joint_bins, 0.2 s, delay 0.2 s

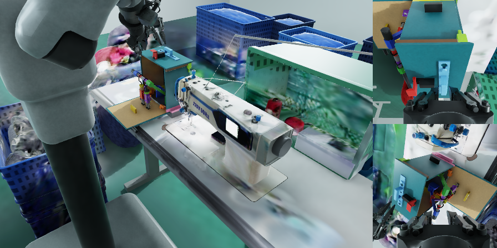R joints 80 69 -98 132 -94 28 -5, 337 104 347, 37 50 -79, -79 -27 -54, 31. L joints -54 -39 114 -65 108 18 -73, 533 275 293, 0 -71 -70, 100 0 0, 22. Camera -124 -763 711, 50 65 -58, 80 -61 0

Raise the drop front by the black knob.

116 135 126 128 133 127 114 89 123 129 131 123 130 125 130 61
